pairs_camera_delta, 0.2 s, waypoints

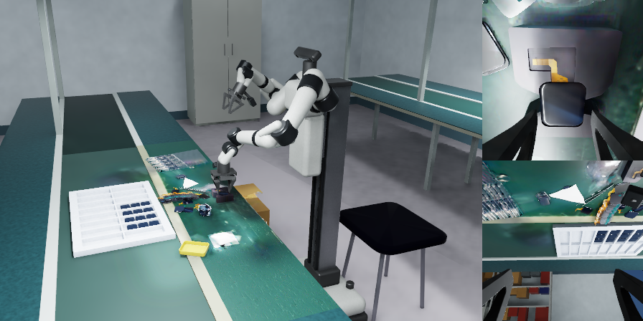R -64 -242 2088, -52 85 10, 34 31 -89, 89. L -76 132 1937, -1 94 34, 95 -11 31, 47. Camera 829, 0 -94 -34

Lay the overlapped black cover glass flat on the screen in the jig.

L: position x=+0 y=-22 z=-11 grip=+8
